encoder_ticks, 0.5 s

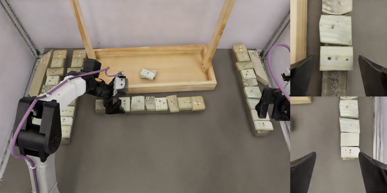R joints -26 73 60 -28 -20 -17, 342 -415 197, 76 0 -64, 0 -100 0, 80. L joints -11 123 90 -37 52 67, 428 105 67, 3 -82 -58, -100 -5 0, 84. Camera -20 6 875, 51 1 -86, 1 -100 -1
1756,2884,2727,1731,1826,1853,80,1923,3450,3073,1625,2643,2807,84

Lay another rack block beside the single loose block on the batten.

1756,2884,2727,1731,1826,1853,80,1921,3408,3097,1594,2642,2800,84
